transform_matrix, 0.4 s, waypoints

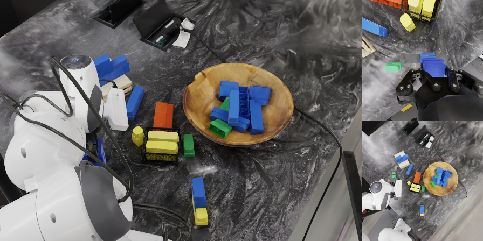R 268 276 91, -2 3 -100, -82 -57 0, 63. Camera -258 -250 1070, 58 27 -77, 43 -90 0
matrix: 0.571 -0.821 -0.019 0.268 -0.820 -0.571 0.026 0.276 -0.032 0.001 -0.999 0.091; gripper: 0.063

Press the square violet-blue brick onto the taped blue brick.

matrix: 0.614 -0.789 -0.007 0.274 -0.789 -0.614 0.000 0.283 -0.005 0.006 -1.000 0.085; gripper: 0.023
